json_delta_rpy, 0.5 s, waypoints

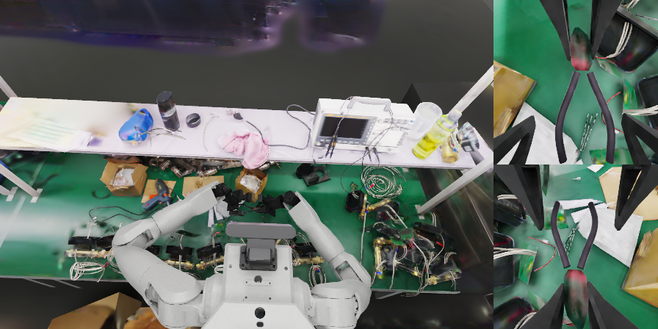R 499 -24 160, 0 75 -67, 100 0 0, 23. L 504 57 168, -1 -55 -84, -100 2 -1, 87. Camera -96 46 1502, 55 0 -84, 4 -100 3

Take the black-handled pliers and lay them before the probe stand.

{"right": {"position": {"x": 7.9, "y": -48.3, "z": -2.7}, "rotation": {"roll": 0.1, "pitch": -0.1, "yaw": 0.0}, "grip": 0.00}, "left": {"position": {"x": -0.7, "y": 0.0, "z": 0.0}, "rotation": {"roll": 0.3, "pitch": 0.3, "yaw": -0.3}, "grip": 0.98}}
